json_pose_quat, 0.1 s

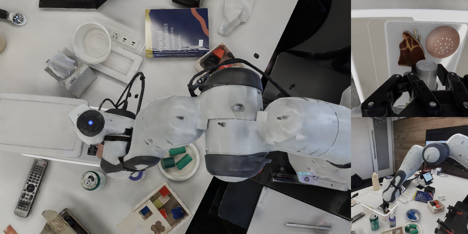R 674 202 69, 18 3 -98, -27 96 -1, 41. Camera 355 257 1264, 7 -19 -98, -93 -38 0
{"arm": {"position": [0.674, 0.202, 0.069], "rotation": [0.089, -0.134, 0.987, 0.005], "gripper": 0.041}}

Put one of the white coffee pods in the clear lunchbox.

{"arm": {"position": [0.679, 0.207, 0.070], "rotation": [0.092, -0.124, 0.988, 0.013], "gripper": 0.001}}
